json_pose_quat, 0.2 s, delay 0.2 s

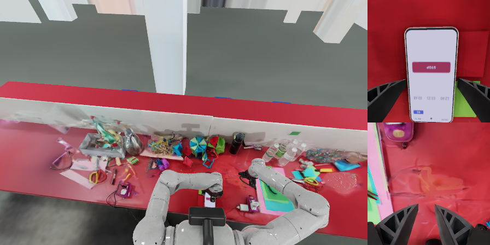R 435 -365 133, 17 -1 -98, 7 100 0, 26. L 324 -111 32, 0 0 -100, 8 100 0, 89. Camera -61 77 1279, 66 2 -75, 4 -100 1
{"right": {"position": [0.435, -0.365, 0.133], "rotation": [0.088, 0.036, 0.995, -0.003], "gripper": 0.026}, "left": {"position": [0.324, -0.111, 0.032], "rotation": [0.002, -0.042, -0.999, 0.000], "gripper": 0.089}}

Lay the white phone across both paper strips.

{"right": {"position": [0.434, -0.365, 0.133], "rotation": [0.088, 0.036, 0.995, -0.002], "gripper": 0.027}, "left": {"position": [0.327, -0.112, 0.054], "rotation": [0.001, -0.041, -0.999, 0.001], "gripper": 0.090}}
